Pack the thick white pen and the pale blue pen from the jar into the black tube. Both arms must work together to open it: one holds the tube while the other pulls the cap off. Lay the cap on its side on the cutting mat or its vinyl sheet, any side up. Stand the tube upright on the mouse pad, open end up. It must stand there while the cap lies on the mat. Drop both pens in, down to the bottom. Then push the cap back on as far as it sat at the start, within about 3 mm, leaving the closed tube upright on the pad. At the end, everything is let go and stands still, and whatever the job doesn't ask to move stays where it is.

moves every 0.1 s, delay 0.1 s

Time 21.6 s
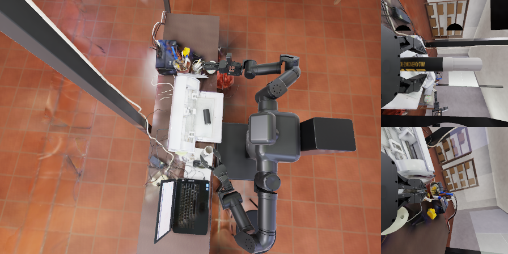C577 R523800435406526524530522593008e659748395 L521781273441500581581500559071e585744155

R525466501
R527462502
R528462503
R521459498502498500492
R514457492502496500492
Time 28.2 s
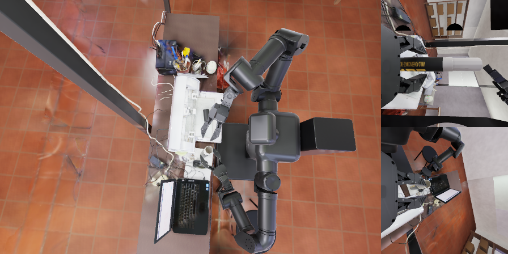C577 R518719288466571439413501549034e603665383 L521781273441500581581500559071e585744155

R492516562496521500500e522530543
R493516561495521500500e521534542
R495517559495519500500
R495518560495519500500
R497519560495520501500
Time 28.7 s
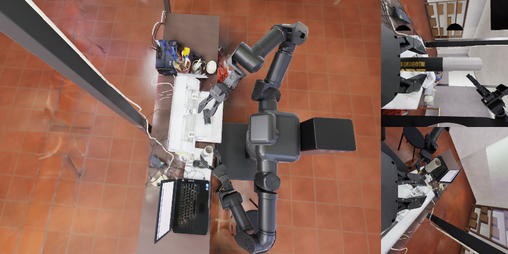C577 R513728321444567451437505578034e615682402 L521781273441500581581500559071e585744155

R498521559495519501500
R500522557494518501500e522559528
R500522557494518502500e533550516
R502523555494518503500
R502523559494519504500
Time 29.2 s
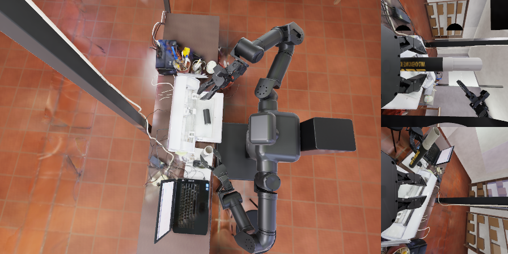C577 R511740352428562468467511594034e630703411 L521781273441500581581500559071e585744155

R504526559494518503500
R506529559494518503500
R508531558494518503500
R509533557493518503500
R510534556493517504505
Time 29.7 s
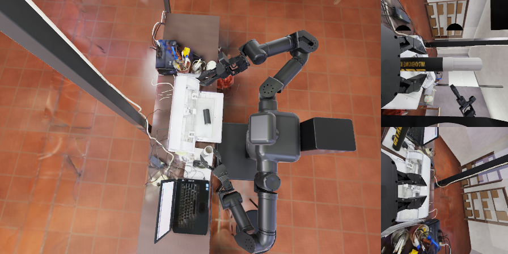C577 R513754382417554487497519598034e650710403 L521781273441500581581500559071e585744155

R512536554493516504505e521508485
R513537552493516504505e516508488
R515540553493516503500
R515539553493515504500
R515538554494515505500
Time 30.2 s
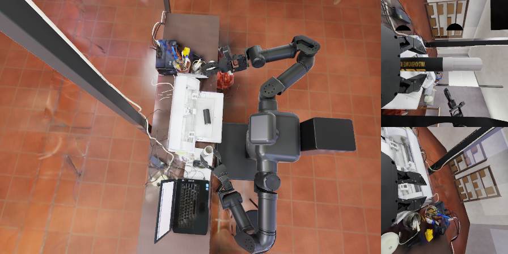C577 R518772410411546506521529593040e658717398 L521781273441500581581500559071e585744155

R515539553494515505500
R515539552494515505500
R514537550494515505505
R513536548494514504505e493519509
R509529538495510504500e492514509
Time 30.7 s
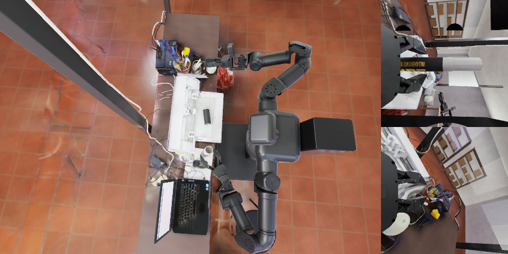C577 R526790437411539525541541582043e659727399 L521781273441500581581500559071e585744155

R507523529497508503500
R504512515498505501500
R501504504
hold
hold
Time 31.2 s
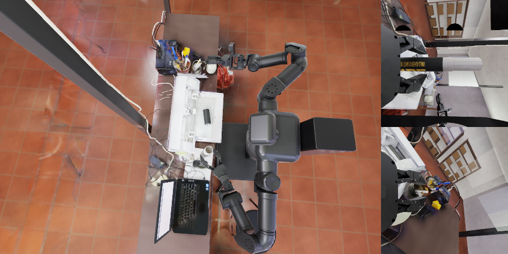C577 R528796444413538530546544577045e655732402 L521781273441500581581500559071e585744155

hold
R492506502500501500493
R485513504500503500493
R480517503499503501486
R479518503499502501490
R481515504500501500490
R482511505500501500494
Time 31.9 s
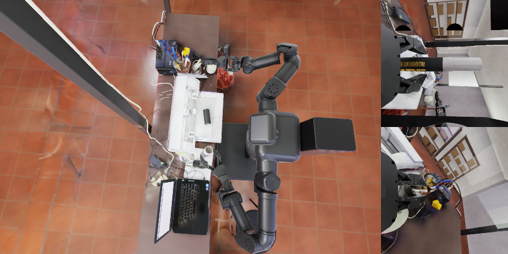C577 R519803446414538534549545575030e648737407 L521781273441500581581500559071e585744155

R484508506500501500494
R485507505
R491504504500500500473
R496501502500500500475
R499501501500500500484
